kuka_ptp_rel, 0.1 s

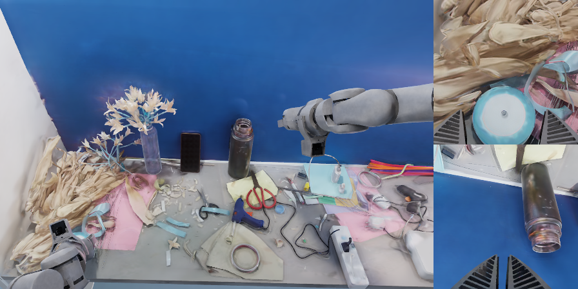R joints 70 -42 -156 -113 -44 2 25, 691 -184 326, 74 15 -65, -20 98 -1, 10. L joints 94 7 -22 -134 -52 64 47, 424 447 40, 57 36 -74, 53 -85 0, 94. Camera -35 39 876, 75 -2 -66, 1 -100 3

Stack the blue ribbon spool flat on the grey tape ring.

R: GRIP(9.4)
L: PTP_REL {A1 0.00, A2 0.14, A3 0.15, A4 0.35, A5 0.21, A6 -0.34, A7 -0.23}
L: GRIP(94.8)
